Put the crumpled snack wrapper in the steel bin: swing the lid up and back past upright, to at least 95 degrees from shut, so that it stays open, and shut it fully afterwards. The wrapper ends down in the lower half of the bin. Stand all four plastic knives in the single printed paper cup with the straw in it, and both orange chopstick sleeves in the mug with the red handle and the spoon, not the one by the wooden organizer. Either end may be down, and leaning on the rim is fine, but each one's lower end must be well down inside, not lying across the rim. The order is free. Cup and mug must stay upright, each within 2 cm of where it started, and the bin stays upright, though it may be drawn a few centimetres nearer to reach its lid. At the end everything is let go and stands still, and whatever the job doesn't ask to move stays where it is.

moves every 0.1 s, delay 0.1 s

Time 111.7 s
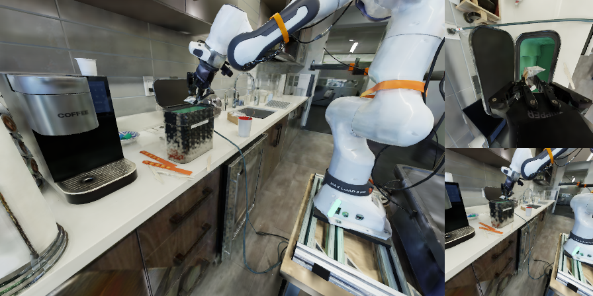C524 R468530436455584529573554458029e605445384

R493524497
R493524497
R494522497
R494519497
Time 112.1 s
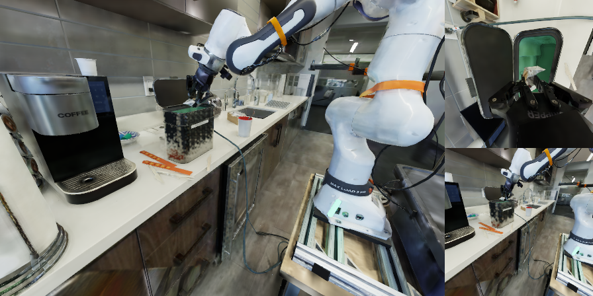C524 R467533436455584529573554458029e603445384

R495517497
R495515497498499501523
R495514497498499501523
R496514497498499501523
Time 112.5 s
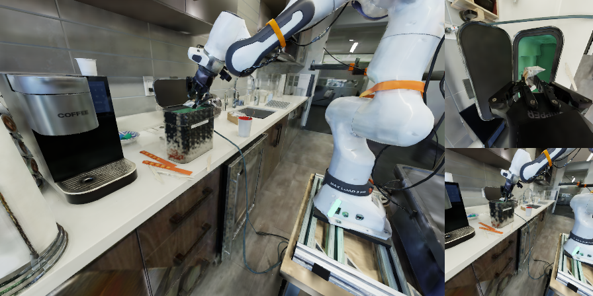C524 R467534436455584529573554457033e602445384

R496514496498499500515
R496513497499498500506
R497509498
R498504500
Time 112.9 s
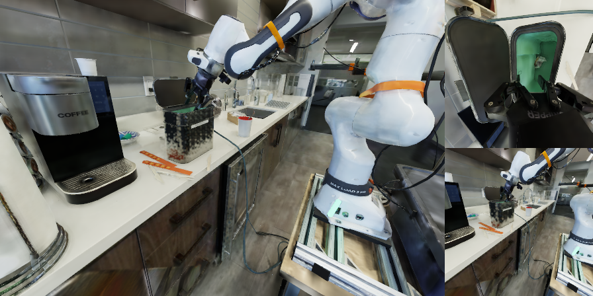C524 R466537435454585527573553457052e600445384

hold
R500498501
R501497500
R501497500
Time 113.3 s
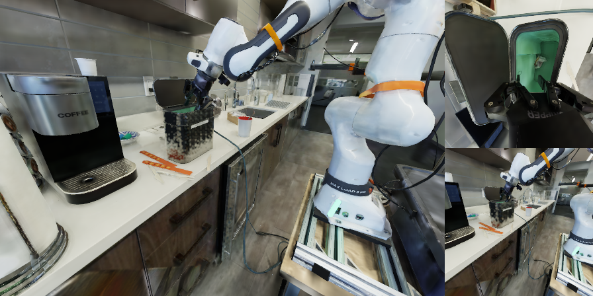C524 R466538435454585527573553458052e599445383

R501498499
R501498499
R501498500
R501498500
R501498499
R501498499
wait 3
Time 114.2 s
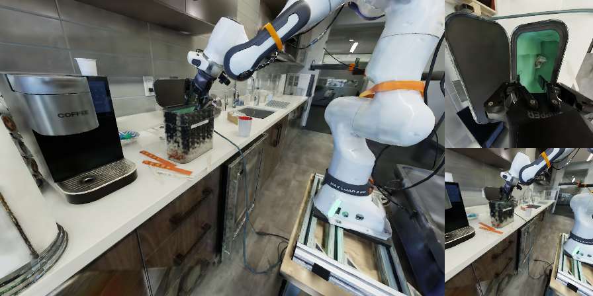C524 R466538435453584527573554458052e600445384

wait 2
R506501496
R510501494
R514501493
R513501495
R513500496
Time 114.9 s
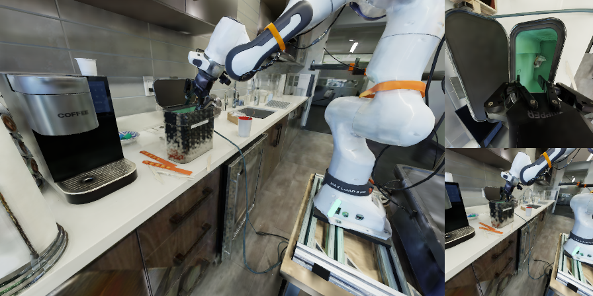C524 R467538434453584526574554459052e601445384

R513500496
R513501496
R514501495
R515503494
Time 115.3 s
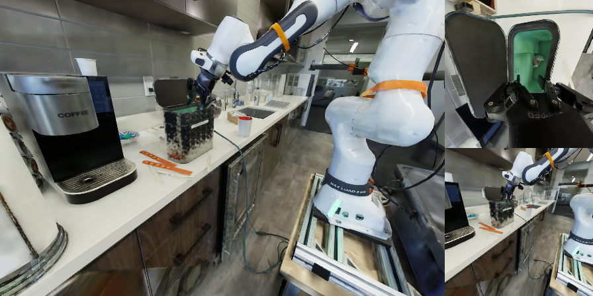C524 R469537433453584526573554459052e604445384

R514505495
R512505496
R510506497
R509506498499502498500
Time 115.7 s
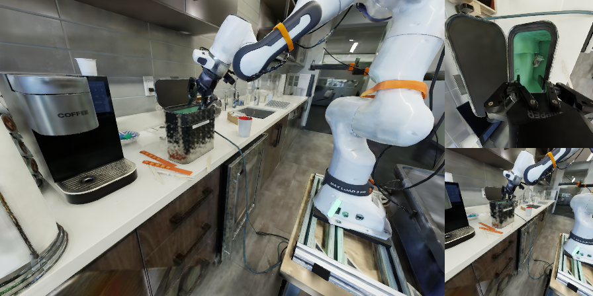C524 R470536432452584526573555459052e606445385

R508506498499502498500
R508506498500502498500
R508506499
R507506499
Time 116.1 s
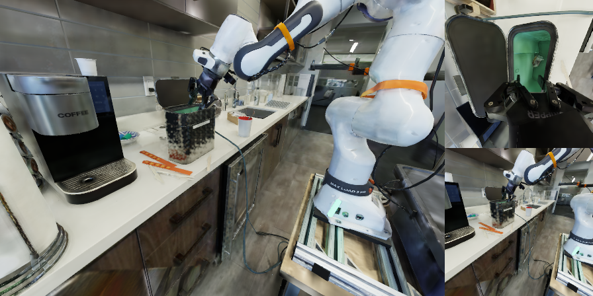C524 R471536432453584526573554459052e607445385

R505506499
R503504500
R500502500
hold
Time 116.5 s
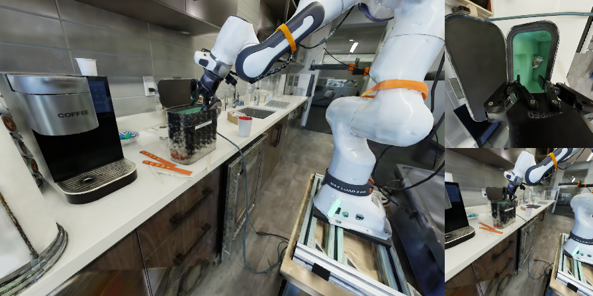C524 R473538431454585527573553458052e608445384

R498499501
R498499501
R498499501
R498499501
R498499501
R498499501
R498499501
R498499501
R496477503502500504537
R494455506504500508537
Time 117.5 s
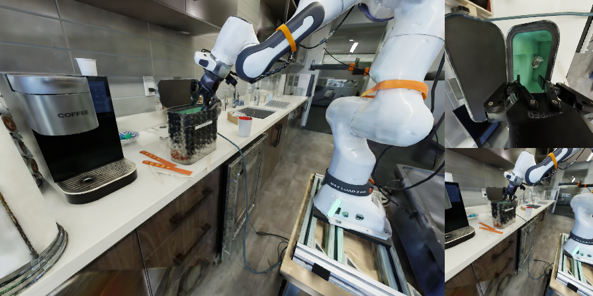C524 R473538431454585527574553458053e608445384

R490435509507500513534
R487424511509499517524
R483427513509499519515
R479435514509500520507
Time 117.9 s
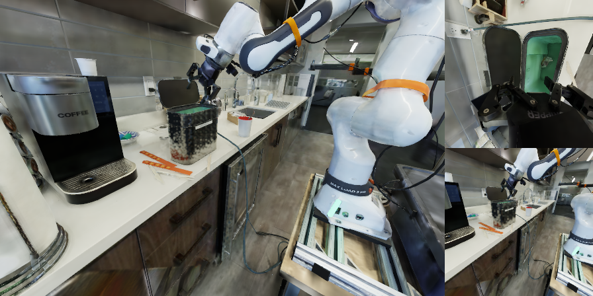C524 R470523434445577532567564462085e613445384

R473455516507500516500
R468472517506500512500
R463489518504500508500
R458499521504500506500
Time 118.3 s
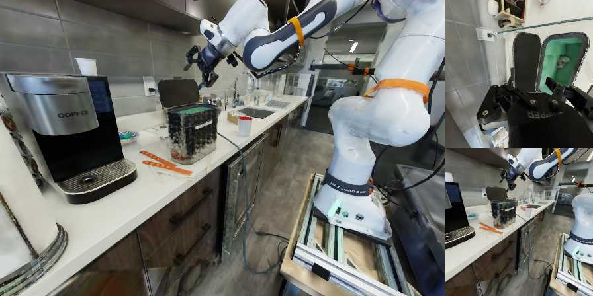C524 R465510437434566537557575467088e614445382

R459507520503501504500
R462510520502501503500
R470507517502501503500
R475506514501500503500
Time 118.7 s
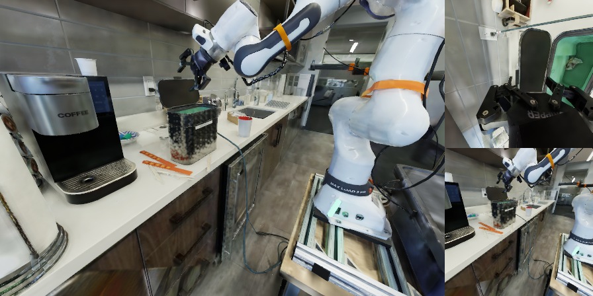C524 R458513441433563538555577469088e604444382

R479505512
R482505511
R485502509
R485501507
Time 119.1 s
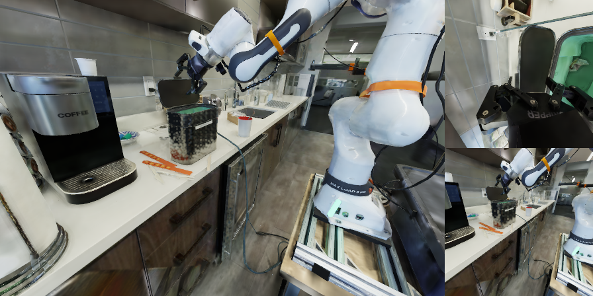C524 R455516443433563538555578469088e598445382

R486501506
R486501507
R486502507
R486503508
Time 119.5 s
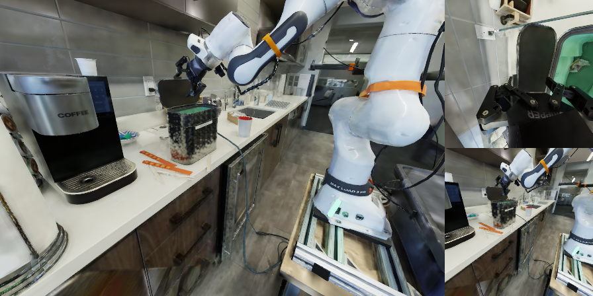C524 R454519443432563538555578469088e596445382

R486500507
R487498507
R489496506
R490495506
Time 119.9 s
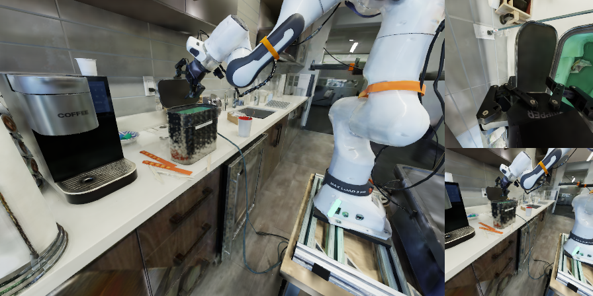C524 R453520444432563538555578470088e594445382

R490494505
R490494505
R491496505
R493498503
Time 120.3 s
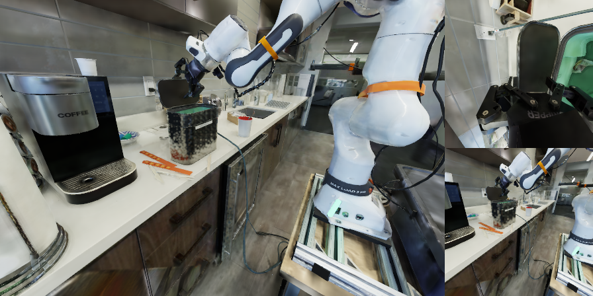C524 R451519445432562538554578469088e593446382

R496499501
R498499499
hold
R501499499
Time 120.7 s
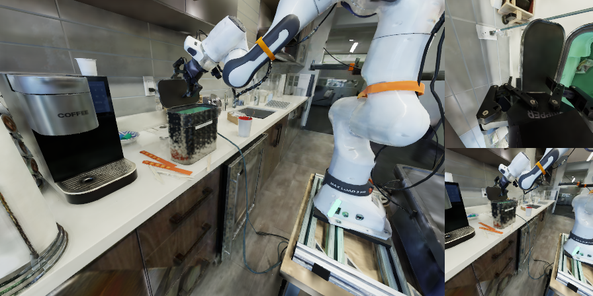C524 R450519445431561539553579469088e591446382

R502500499
R502500499
R502500499
R502500499
R502500499
R502500499
R502500499
R505503498
R508505496
R512507494
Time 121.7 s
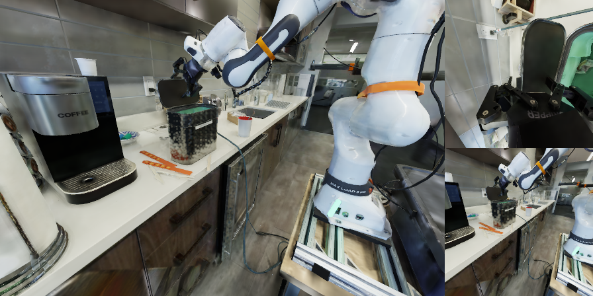C524 R449519445431561539553579470088e591446382

R515508493
R518505492
R519501491
R521500489
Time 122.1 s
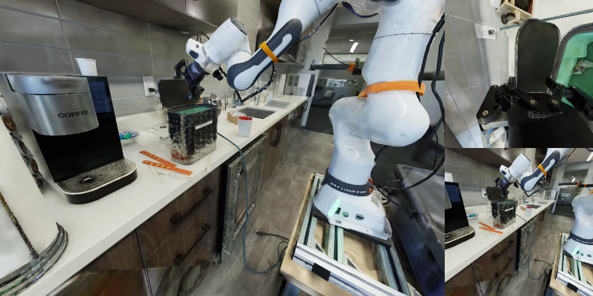C524 R452521444431561539554579471088e592446382

R523501488
R525501487
R528502486
R531502485
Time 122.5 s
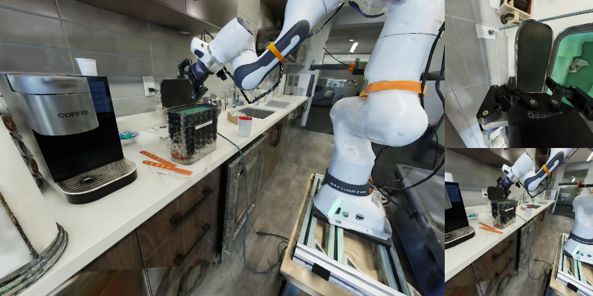C524 R456520441430561538553580471088e597445382

R533502484
R535500484
R536497484500503501500
R535493485502503504500
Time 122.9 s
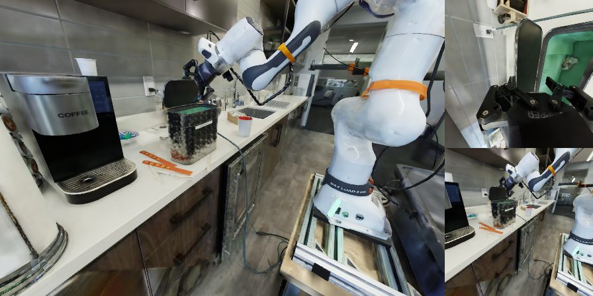C524 R463521437430561537554579471088e604444381

R534491487504503507500
R531498490504503507500
R527506491502503506500
R523512492501503505500
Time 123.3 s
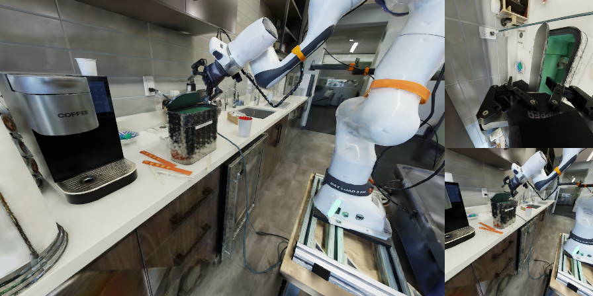C524 R471520432427556540550583474088e611444377

R518514493500502504500
R516512494500502503500
R515509495500503503500
R513504497500503502500
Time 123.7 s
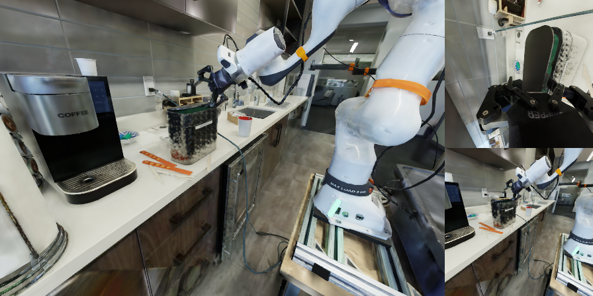C524 R476525430426555540548584475088e614444377

R513501497500503502500
R513498498
R514498499
R514498499
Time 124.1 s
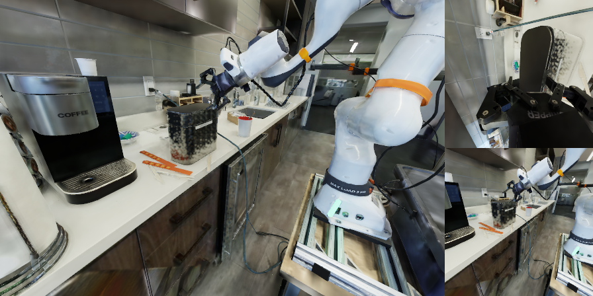C524 R478527427426555540548584474088e617444377

R515498499500502501500
R515499499
R512498501
R510499502
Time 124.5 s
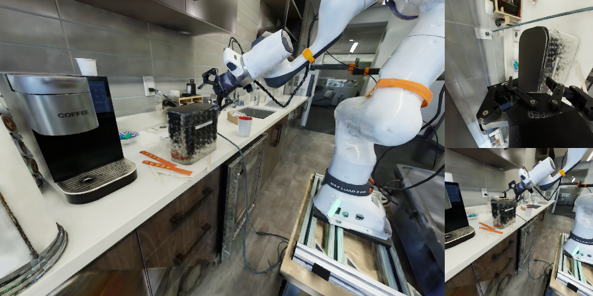C524 R480527426426555539548584473088e619445377

R508498503
R507499504
R506499504
R506499504
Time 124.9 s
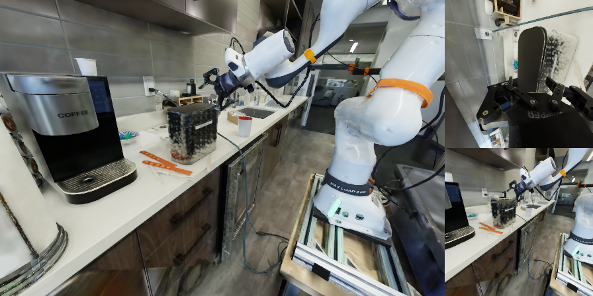C524 R481527426426555539547584473088e620445377

R505498504
R504498503
R502499501
hold
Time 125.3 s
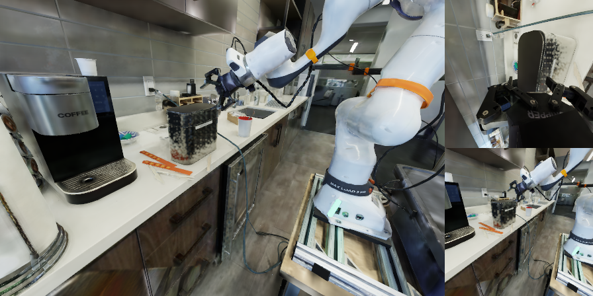C524 R483526427426554541547584473088e621445376

hold
hold
hold
hold
R503497487494505501460
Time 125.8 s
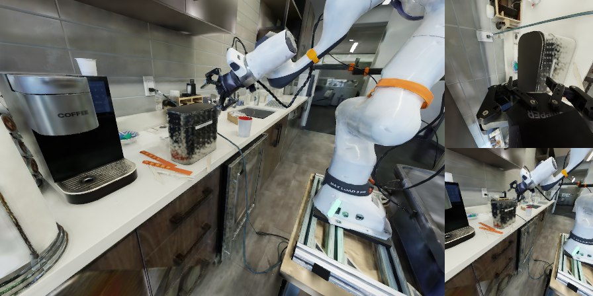C524 R483526427427554541547584473088e622445375

R507494474487509503460
R510494464483512504460
R514496460481513505460
R515500462481514506460
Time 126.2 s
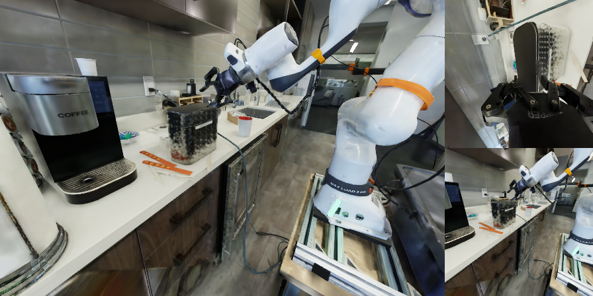C524 R482525419429558540541581458061e624445371

R513503463481514506470
R507507464480514506479
R501510464478515507489
R494516465478515508500
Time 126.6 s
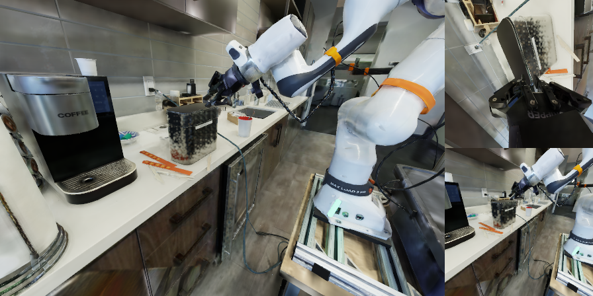C524 R486527409432562539530572438026e630447367

R489520466477516508500
R482526469477516507500
R477532472477516507500
R471537476478515506500
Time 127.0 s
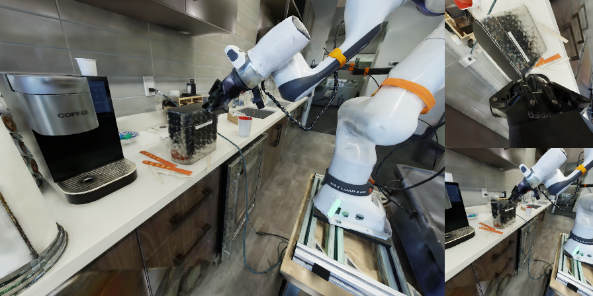C524 R485533399433565536514559420025e628447365

R466538478478513506500
R467531483481509505500
R464532483481508505500
R463534482481509506500
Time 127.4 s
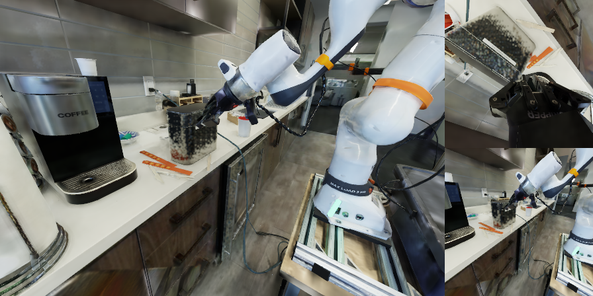C524 R480543394435568534499544410025e616444365

R465532483483508505500
R464536481482508505500
R463538479481508505500
R465535480483508505500
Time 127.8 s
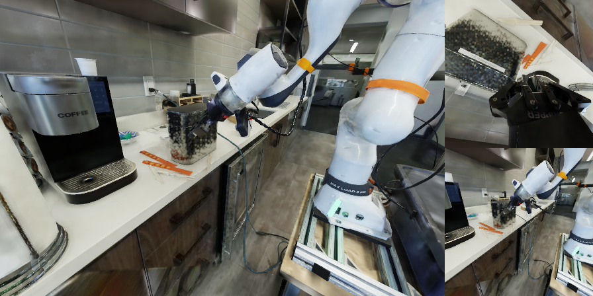C524 R474552390434569530487529405025e604444370

R465538481484508505500
R465541483484508504500
R470537486486507504500
R473539488488506503500
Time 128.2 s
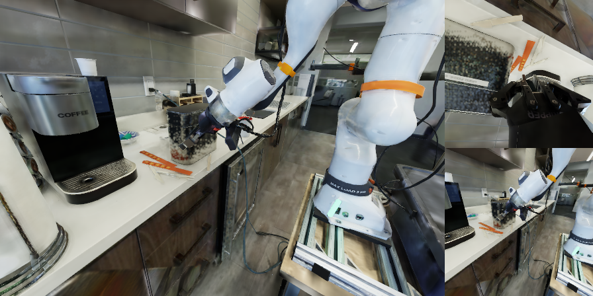C524 R467562385433570526478515404025e591445373

R476539490490505502500
R479537490491504502500
R482529491493502502500
R485525492494501501500
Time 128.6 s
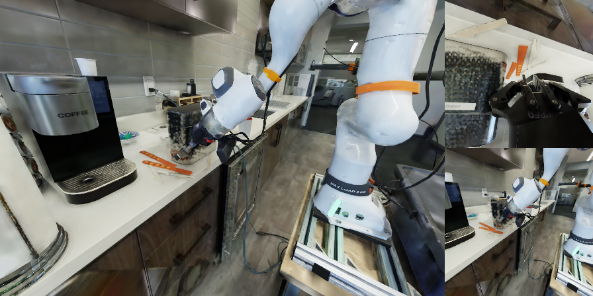C524 R463571384434571524471506404025e581448375

R487522493496500501500
R489521494497500501500
R490520494497499501500
R491518493497499501500
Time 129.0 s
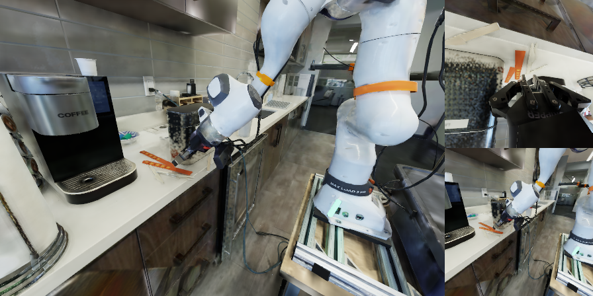C524 R462576383433571524470503405025e576450376

R491517494497499501500
R491516495
R491516495
R492515495
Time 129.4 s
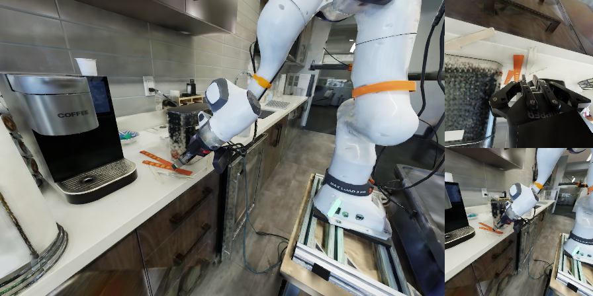C524 R461580383433571523469502405025e573451377

R492512495
R493509496
R493507496
R493506497
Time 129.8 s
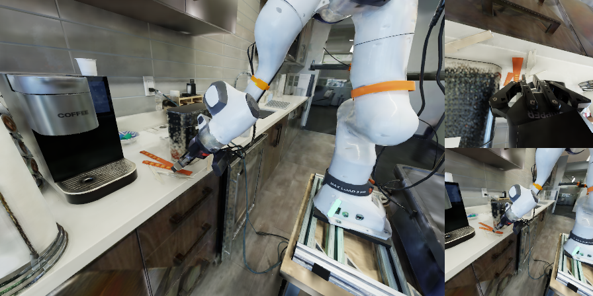C524 R461581382433571523469502405025e572452377

R494506497
R495506497
R496506497
R498504497
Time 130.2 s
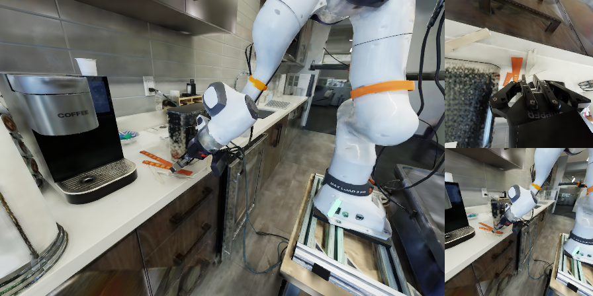C524 R459582382433570522470501405025e571452377

R499501498
hold
R501498499
R502498499
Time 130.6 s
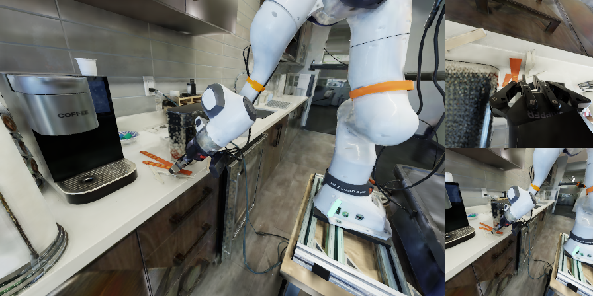C524 R458583382433571522470501405025e569453378

R502498499
R502498500
R502498501
R502498501
R502498501
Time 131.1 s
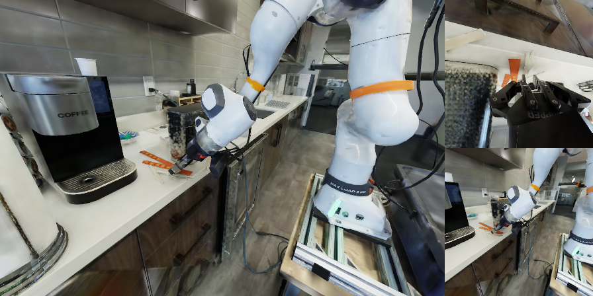C524 R459583381433571521470500404025e569453378

R501498501
R502502503
R502505504
R502506504
R502509503
R502512503
R502513503
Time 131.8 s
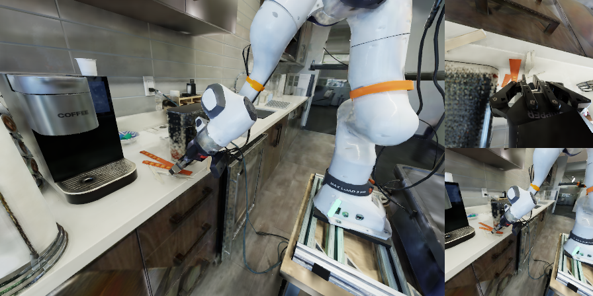C524 R459584382432571521471500404025e569453378

R501515503
R500516503
R499515503
R499513503
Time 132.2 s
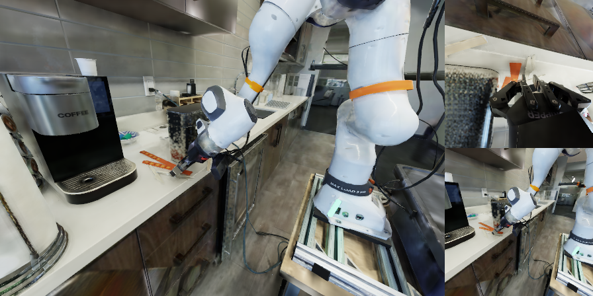C524 R460586382433571520471500404025e568454378

R498510502
R498508502
R497506502
R497506502
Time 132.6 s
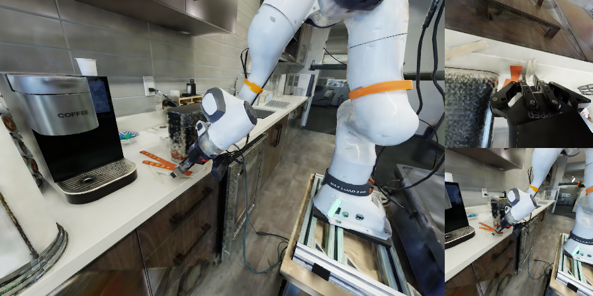C524 R460587382433572520471500404025e567454378

R497506502
R498506501
R499505500
R499503500
